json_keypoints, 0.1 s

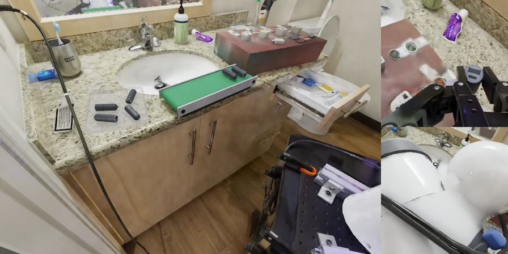R 621 412 227, 3 81 -58, 94 17 29, 22. Camera -309 314 354, 65 30 -70, 45 -89 4
{"arm": {"points": [617.6, 314.3, 297.3, 601.4, 408.1, 221.1, 641.1, 415.3, 233.3]}}

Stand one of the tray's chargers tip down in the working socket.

{"arm": {"points": [658.3, 318.8, 272.5, 652.5, 409.3, 193.3, 672.2, 410.8, 196.0]}}
